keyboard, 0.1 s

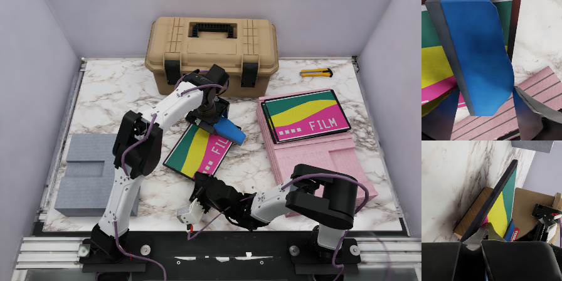R -44 899 370, -72 45 53, -37 -89 27, 0. L 24 885 561, 10 97 21, 49 -23 84, 66. Camera 960, 0 87 49, 100 0 0

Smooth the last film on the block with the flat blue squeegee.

L> d5 f1 w9 i1 q1 x18
